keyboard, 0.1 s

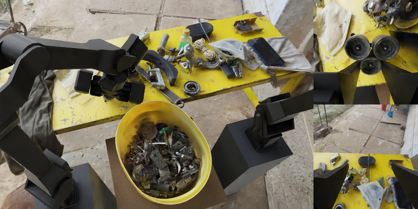R 206 313 602, -21 67 71, 95 -1 30, 86. L -144 550 397, -28 90 33, 95 31 -2, 35. Camera 592, 1 84 55, 100 -1 0

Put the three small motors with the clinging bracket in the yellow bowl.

R> a3 f7 s7 k1 q3 l1 L> d3 r7 s4 x35
